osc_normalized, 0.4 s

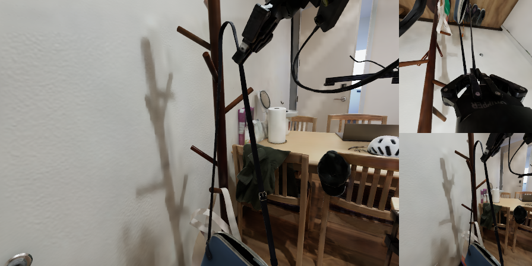R 487 160 523, 60 28 -75, -25 96 16, 14. Camera 292 557 467, 62 -75 -24, -78 -62 -8

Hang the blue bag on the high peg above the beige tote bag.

[0.190, -0.015, -0.024, 0.012, -0.028, 0.088, 1.00]
